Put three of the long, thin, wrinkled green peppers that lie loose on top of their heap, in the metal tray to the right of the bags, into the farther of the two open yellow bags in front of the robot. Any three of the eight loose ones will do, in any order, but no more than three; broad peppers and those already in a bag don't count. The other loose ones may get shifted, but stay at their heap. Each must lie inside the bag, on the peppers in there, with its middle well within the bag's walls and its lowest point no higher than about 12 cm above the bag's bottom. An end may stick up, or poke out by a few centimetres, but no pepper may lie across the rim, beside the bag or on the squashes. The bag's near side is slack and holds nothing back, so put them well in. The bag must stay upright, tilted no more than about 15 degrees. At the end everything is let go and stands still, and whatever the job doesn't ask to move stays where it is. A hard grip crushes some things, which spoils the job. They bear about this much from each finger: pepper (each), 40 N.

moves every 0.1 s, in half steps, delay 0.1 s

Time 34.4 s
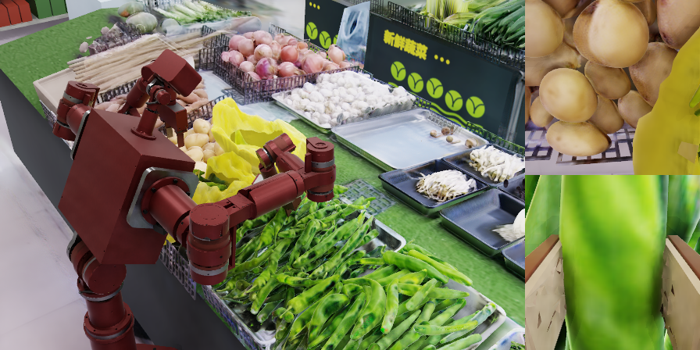C535 R518802634523592533584499445028e537718550 L423779705502600500558499419074e380762719

R500500500500498500492
R500500500500500500492
R495460496500500500492
R490420493
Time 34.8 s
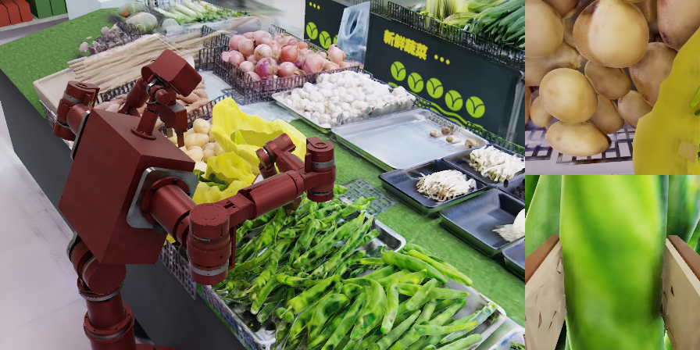C535 R518801634523592533584499445029e537717550 L423779705502600500558499419074e380762719

R489408482499500504490
R484414468497500510490
R481420458497498518490
R480424453496498522490
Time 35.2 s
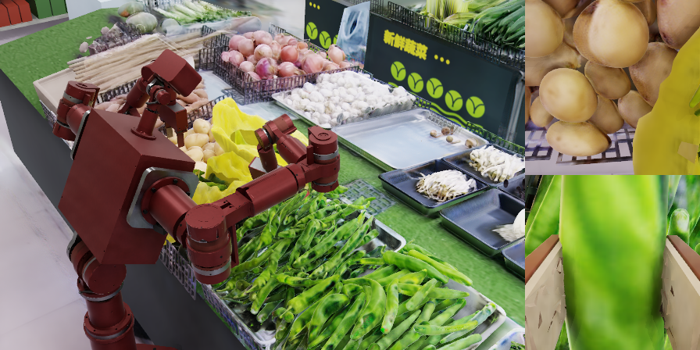C535 R514783629517593532584504446028e539707546 L423779705502600500558499419074e380762719

R482424457494498525490
R482422464494496528490
R472424484493498530490
R462426501492498531490
